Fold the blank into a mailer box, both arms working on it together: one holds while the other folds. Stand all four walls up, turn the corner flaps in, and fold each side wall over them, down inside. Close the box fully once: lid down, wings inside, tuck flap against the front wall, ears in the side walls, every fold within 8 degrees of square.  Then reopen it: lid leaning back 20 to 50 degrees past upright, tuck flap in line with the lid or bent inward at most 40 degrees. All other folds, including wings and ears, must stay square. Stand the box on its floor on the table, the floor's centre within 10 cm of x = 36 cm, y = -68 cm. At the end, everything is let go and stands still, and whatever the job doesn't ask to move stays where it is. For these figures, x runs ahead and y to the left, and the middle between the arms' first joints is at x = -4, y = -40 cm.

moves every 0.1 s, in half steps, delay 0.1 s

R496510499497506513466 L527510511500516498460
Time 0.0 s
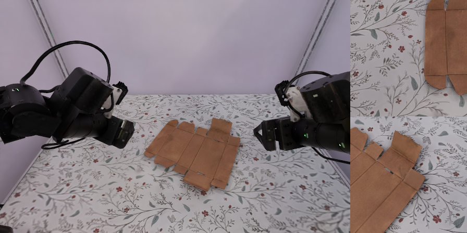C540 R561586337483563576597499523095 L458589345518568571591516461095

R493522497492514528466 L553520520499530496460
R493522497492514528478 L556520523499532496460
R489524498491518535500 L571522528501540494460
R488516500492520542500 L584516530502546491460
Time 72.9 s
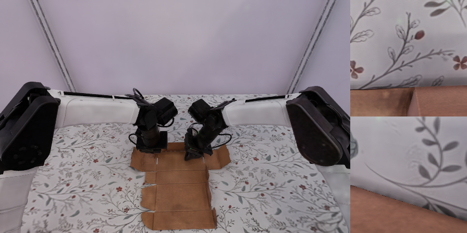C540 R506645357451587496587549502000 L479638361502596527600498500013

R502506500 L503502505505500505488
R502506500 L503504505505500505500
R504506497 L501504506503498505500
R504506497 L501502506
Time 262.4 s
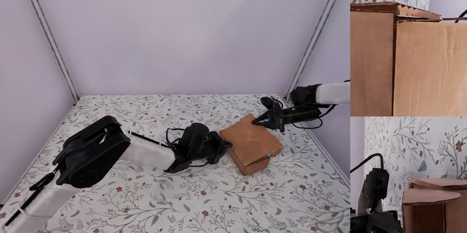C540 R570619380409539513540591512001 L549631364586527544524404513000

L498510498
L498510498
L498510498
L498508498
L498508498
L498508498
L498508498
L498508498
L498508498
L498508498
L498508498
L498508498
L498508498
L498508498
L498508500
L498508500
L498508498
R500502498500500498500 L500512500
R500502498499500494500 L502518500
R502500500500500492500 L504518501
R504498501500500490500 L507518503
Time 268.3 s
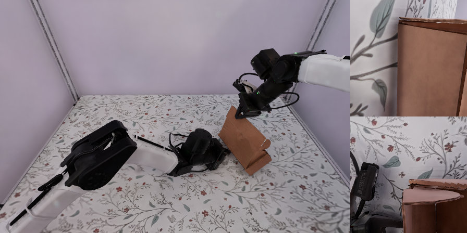C540 R550607373463589527591528531001 L549640364583536543531407518000

R510490508515516456500 L509446504509500486500
R506488511516516460500 L509452504508500488500
R501484516519514463500 L507460503506500491500
R506480521519514474500 L504468501503500495500
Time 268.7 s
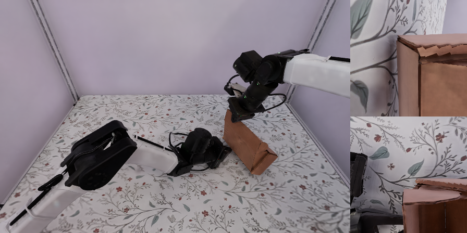C540 R547608369481594529595509531001 L550638364584532544527405516000

R509478523518514480500 L502472502
R510476527516514487500 L502480500
R506474527516512491500 L500494500
R499474527517510494500 L498512498
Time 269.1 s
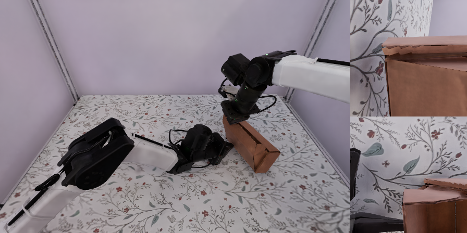C540 R544609369492595531595498531001 L550631365585527545524404513000

R499476523516508497500 L498520498
R497476525516508497500 L498520498
R495476526516508497500 L498520498
R499474527516508499500 L498518498
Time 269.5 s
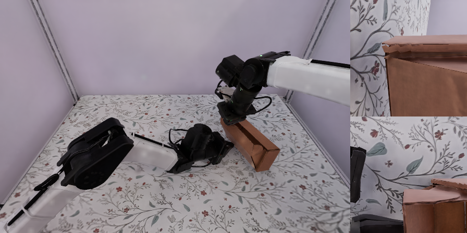C540 R542609368494595531595496532001 L550631365585527545524404513000

R504472528516510501500 L498518498
R510470531516510501500 L498518498
R513470532516510501500 L498518498
R511470533516510501500 L500516498
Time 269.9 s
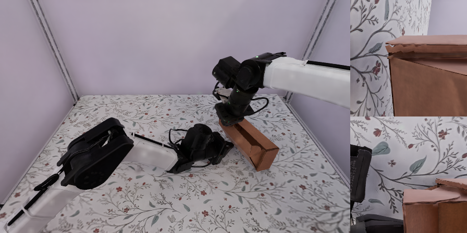C540 R541610367495595531595495532001 L550632365585528545524404514000

R510470531516510501500 L500514498
R510472529515508503500 L500512500
R507480523511506502500 L500512500
R504484518509504504500 L500510500
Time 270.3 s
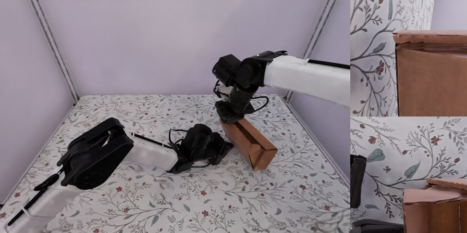C540 R542608369496594535595493530001 L550632365585529545525404514000

R500486512507502503500 L500508500
R502490508 L500508500
R503492504 L500508500
R502492502 L500508500
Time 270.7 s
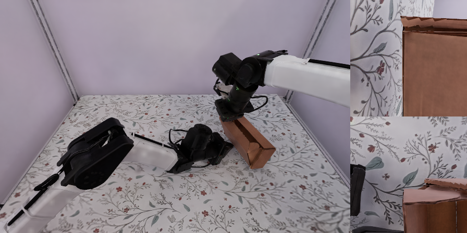C540 R542607371496593537596493529001 L550632365585529545525404514000

R502494500 L500508500
R500494498 L500508500
R500494498
R500494498
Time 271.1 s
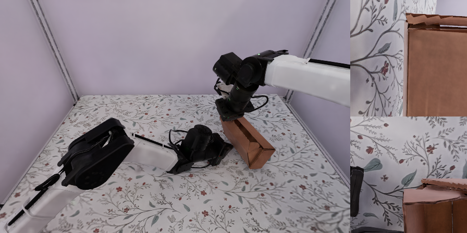C540 R542607371496593537596493528001 L550634365584530545526404514000

R500494498 L500496500
R500494498 L502494500
R500494498 L502494500
R500494498 L502496500
R500496498 L502496500
R501496496 L502494500
R501498496 L500496500
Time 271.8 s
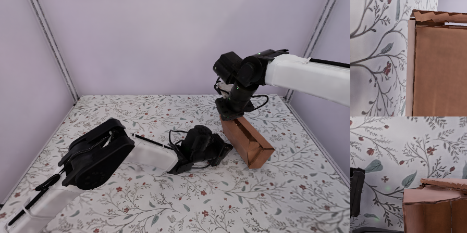C540 R542607371496592538596493528001 L550634365584530545526405515000

L502496500
R501504496 L502496500
R502506498 L500496500
R502506498 L500494500
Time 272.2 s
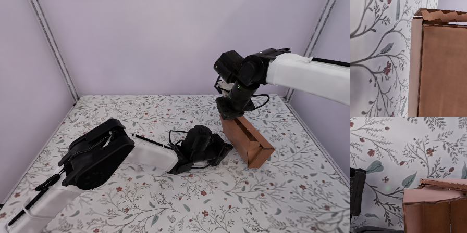C540 R542606371495592538596493528001 L550634365584530545526405515000

R510496500493498516500 L491490496502502498500
R518486500488496531500 L482486491503500495500
R527480505485494544500 L471486488
R527478505484490552500 L463480487504498497500
R519484504487488554500 L472454483510492500528
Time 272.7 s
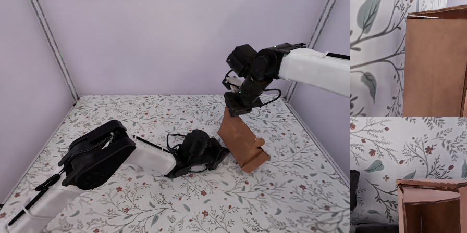C540 R549602373482592535596509525001 L546640362584532544528405516000

R511494502487486554500 L479442478515486505528
R507504503486486552500 L488440470518484509522
R507506505488486553500 L494440460520484510500
R509510506488486553500 L496446460521484512500
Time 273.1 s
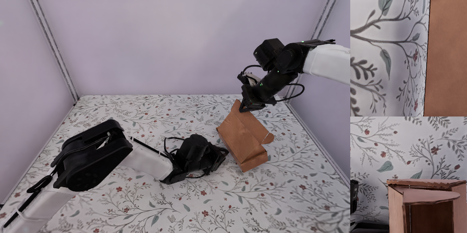C540 R555601375462588529592532525001 L545637357580533549531406513028

R511510504488488553500 L493454467519482514500
R509510506491488555500 L494464471518480517500
R507514505489488555500 L494472473518480519500
R507522505489486555500 L496476472519480521500
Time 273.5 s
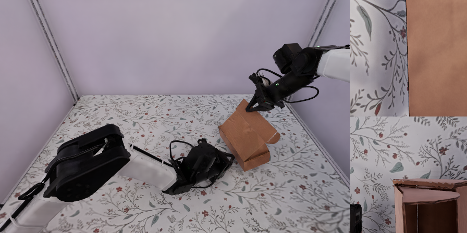C540 R561601376443579525582552522001 L547635349576534556536407508028

R507528505487486556500 L498476472519480521500
R505542505485486556500 L503470475518480519500
R507554503481488557500 L510464478518480517500
R504560501481488557500 L512462479520480516500
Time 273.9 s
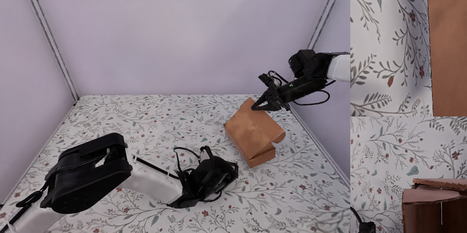C540 R566603378428566522569569521001 L549636342569536563544410504028

R504558501483488559500 L512470479518480519500
R502556502485490554500 L508486480516482519500
R500552500486492550500 L505498485512484520500
R497546496486492544500 L500512490510486518500
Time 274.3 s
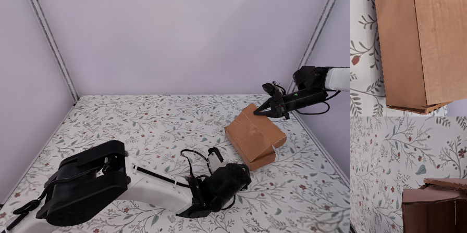C540 R569609380417553517556581517001 L553630337565533568545411500028

R495538495489492537500 L493524497508488519500
R493534493492494528500 L491524504506490517500
R493536493492496522500 L491518506505494513500
R494536493491496516500 L495510507502496510500
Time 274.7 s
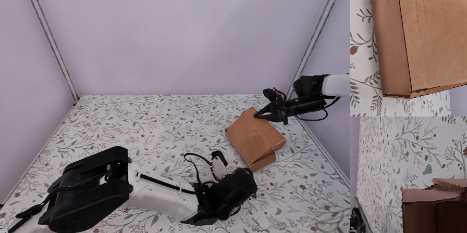C540 R570612380412544515546587515001 L554631334562533572549413499028

R494538493491496516500 L495506507502498508500
R497544495491496516500 L495506507502498508500
R496546493489498517500 L495508507502498508500
R494540493491498514500 L495508505502498508500
